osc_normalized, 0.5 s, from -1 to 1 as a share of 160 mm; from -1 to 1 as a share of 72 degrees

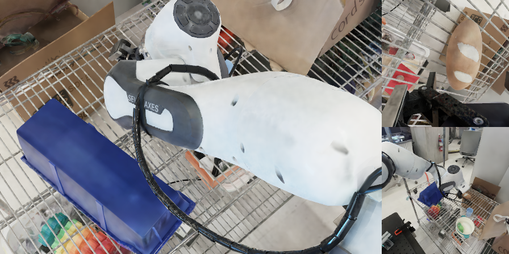R 833 91 95, 47 6 -88, 69 59 41, 88. Camera 337 332 855, 38 -28 -88, -60 -80 0

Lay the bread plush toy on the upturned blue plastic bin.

[0.136, 0.014, -0.258, 0.003, -0.005, -0.008, -1.00]
